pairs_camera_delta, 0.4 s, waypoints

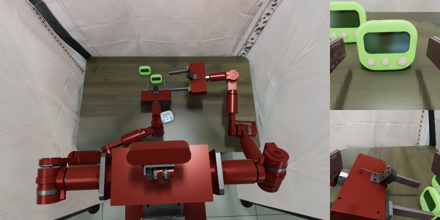R 34 -144 1099, -99 8 15, -2 -93 37, 88. L -52 -163 1262, -3 -76 65, 100 -3 1, 82. Camera 1202, -1 -30 -95

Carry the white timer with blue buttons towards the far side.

R: position x=-9 y=+34 z=+19 rotation rx=-14.7 ry=+20.1 rz=-0.6 grip=+1 | L: position x=-13 y=+26 z=-40 rotation rx=-8.8 ry=-9.1 rz=+23.5 grip=+1
